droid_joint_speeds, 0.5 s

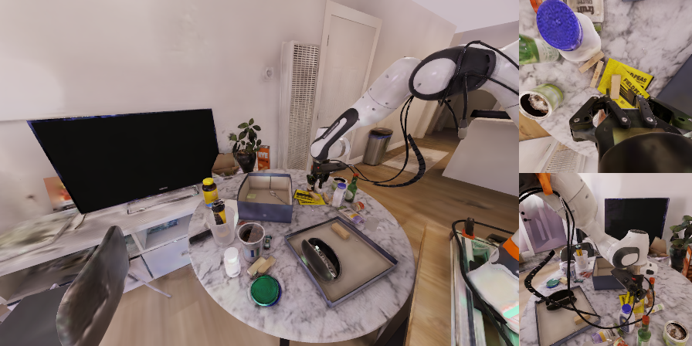R joints -8 40 -8 -104 11 145 2, 619 -183 76, -1 0 -100, 44 90 0, 47. Camera 260 602 582, 65 -61 -45, -69 -72 -2

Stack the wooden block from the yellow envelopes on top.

[-0.01, 0.19, 0.02, 0.09, 0.04, 0.14, -0.01, 0.48]
